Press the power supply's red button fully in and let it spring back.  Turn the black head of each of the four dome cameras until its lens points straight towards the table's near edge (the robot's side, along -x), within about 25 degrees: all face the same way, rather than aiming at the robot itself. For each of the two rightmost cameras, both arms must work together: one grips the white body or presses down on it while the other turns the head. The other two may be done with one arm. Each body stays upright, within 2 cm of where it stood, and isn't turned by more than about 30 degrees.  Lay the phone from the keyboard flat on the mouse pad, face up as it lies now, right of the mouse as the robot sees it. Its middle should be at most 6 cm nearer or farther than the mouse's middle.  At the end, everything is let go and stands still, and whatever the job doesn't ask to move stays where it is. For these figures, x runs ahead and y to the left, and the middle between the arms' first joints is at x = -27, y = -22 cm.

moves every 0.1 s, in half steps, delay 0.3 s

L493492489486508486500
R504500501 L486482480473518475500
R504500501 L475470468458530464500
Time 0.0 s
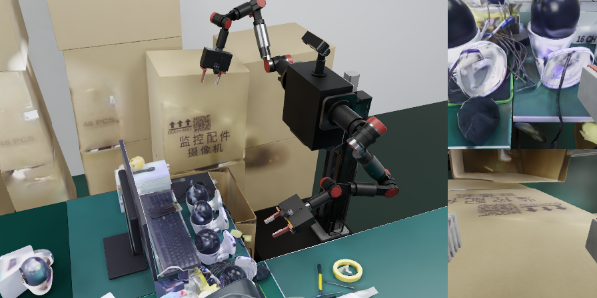C535 R483720715471595486410468469070e547639781 L545793534413539470467498594071e677779579

L472466460448538454500
L467464456447546452500
L466468452445550451500
L469474451449554452500
L471478451451558453500
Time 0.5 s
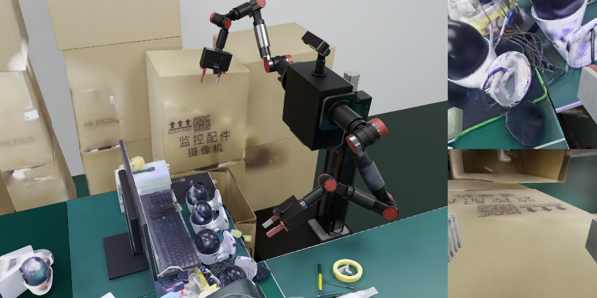C535 R483720714471595486410468469070e546639781 L541788527420553473490533594071e665779546

L471482451454560456500
L469486449460562456500
L471490449464566458500e433388455
L470492453467566461500
L467496454473568463500
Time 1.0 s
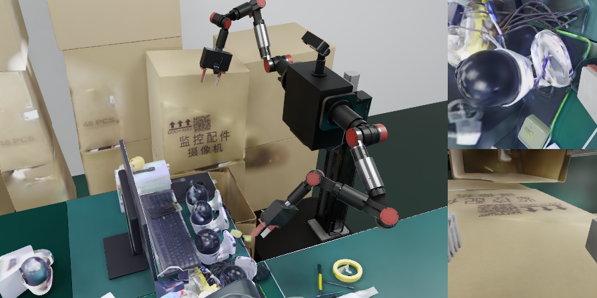C535 R483720715471595486410468469070e546639781 L532783515437576481556560557070e641745501

L467502456477572462500
L470508460482572466500
L471508462488572468500
L475512468493564472500
L478512473495556477500
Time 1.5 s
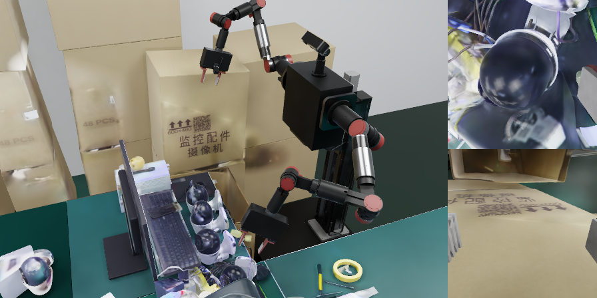C535 R483720715471595486410468469070e546639781 L522783500463593491592534479070e619726496

L483512477496546482500
L486510480498536487500
L489506488500528489500
L494506494501522492500e462502525
L499502497501512496500e480508514
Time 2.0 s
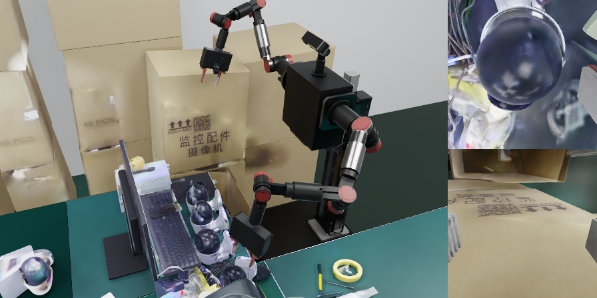C535 R483720715471595486410468469070e546639781 L517787491481598499574513434070e600722501

L503504499
L504502501
L504502501
L504502501
L504502501
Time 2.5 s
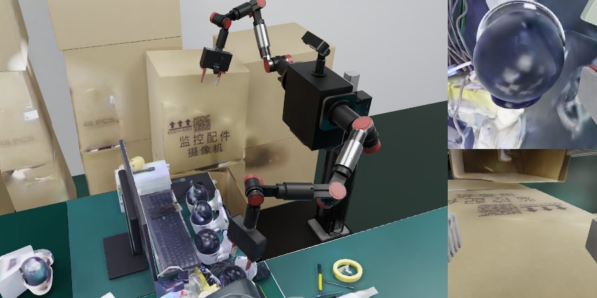C535 R483720715471595486410468469070e546639781 L515787489486599501563510423070e592721506

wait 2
L489518494499500497500
L479534486499500496500
L481536489499500496500
L484534492
L488528498
L494524500
L497520501
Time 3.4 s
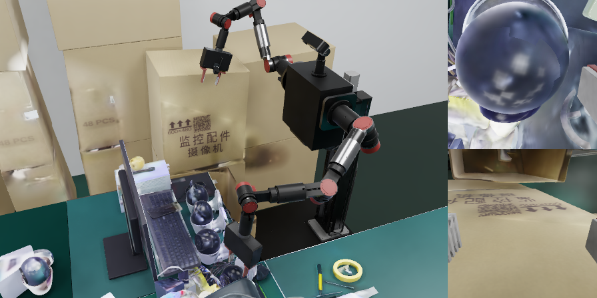C535 R483720715471595486410468469070e546639781 L512795487490599501563507423070e586722510

L499516502
R521476495501492503500 L501516503
R541454491504486506500 L503514503
R556432503509482512500 L503512503500490500500
R566418517514478515500 L503512503501478498500e502520505
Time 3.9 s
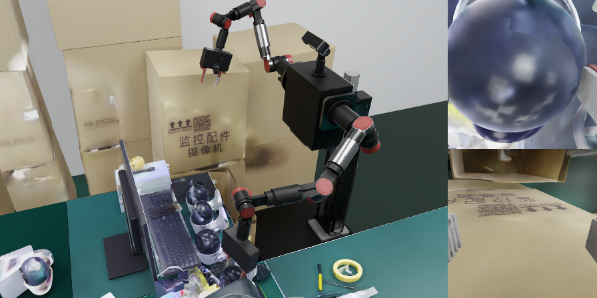C535 R483720715471595486410468469070e546639781 L510799487490599501563507423070e583723513

R566408540520480522500 L504510501501460498500e502522507
R563402561524484528500 L505508504501444498500
R557404573523488531500 L508508503503438499500
R551412578522492533500 L506508502503440499500
R550418588523498538500 L506508502503440499500
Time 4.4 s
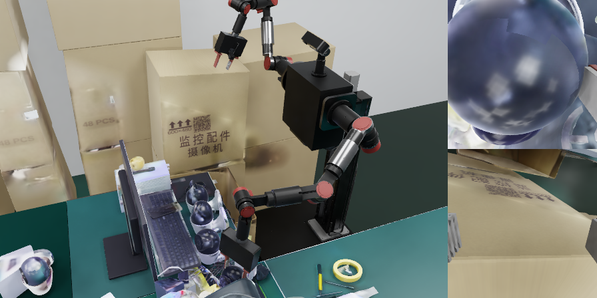C535 R500698720460591493423462449070e565638787 L510800487489599498580507440072e584726513

R552422599523500542500 L506506502503440499500
R547428606522506546500 L506506502505440498500
R541434612521512548500 L505506504504440499500
R536436613517516548500 L505506504504440499500e493518513
R531434611510518548500 L506506502504440499500e493518514
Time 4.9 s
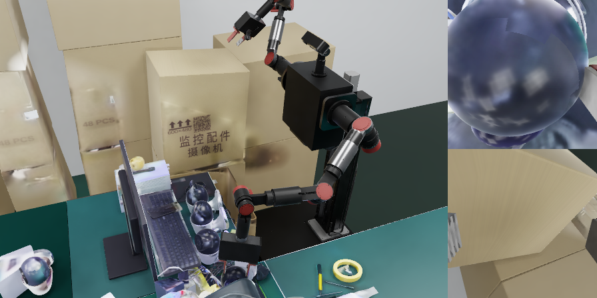C535 R514675744430571510441451436070e589646799 L511800487491599495600509496072e584728514

R528432614503522550500 L505506504504440501500
R530430619498526554500 L505506504504440501500
R534430614489526554500 L505506504504440501500
R537430611481524553500 L505506504504440501500
R538442609476518551500 L508506503504440501500
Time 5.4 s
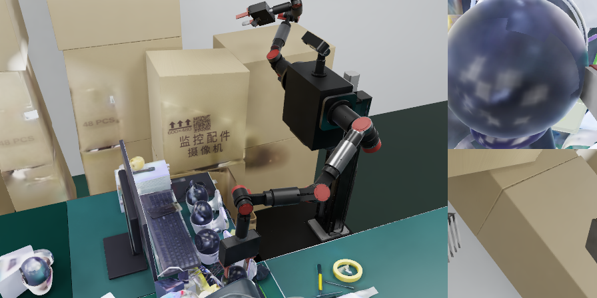C535 R523657776410530531456434439070e600666813 L511800487492600495584510553073e583731516

R536452608470514549500 L507506505504440501500
R495478598456496542500 L506506506502440501500
R455504586445478536500 L506506506502440501500
R449492524453456536500 L506506506502438501500
R455472465466438543500 L506506506502438501500
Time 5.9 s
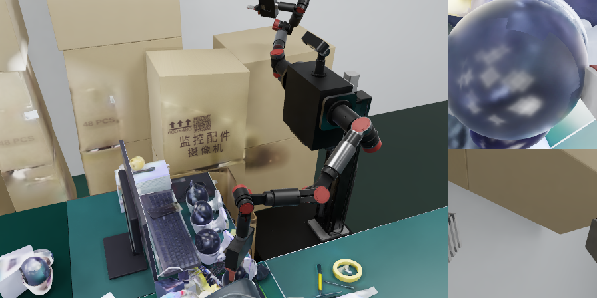C535 R532641806411497545485408464070e590687824 L511800488491599494539509592073e583734517

R500452453475436553500 L504506508502440501500
R538436452479438558500 L504506508502440501500e488514523
R581438476480448561500 L504506508500456500500e488512521
R612444495482456562500 L504508508501472498500
R633460515483460560500 L503480503503486499500
